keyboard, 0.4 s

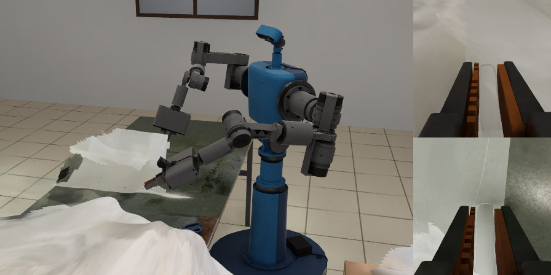R -177 700 1838, -32 93 -17, 94 34 6, 8. L -163 585 1211, -89 46 -3, -4 0 100, 8. Camera 904, 0 34 94, 100 0 0

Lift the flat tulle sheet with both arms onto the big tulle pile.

R> a9 f14 s17 k2 q1 j1 x8 L> a2 f4 s14 j1 x8
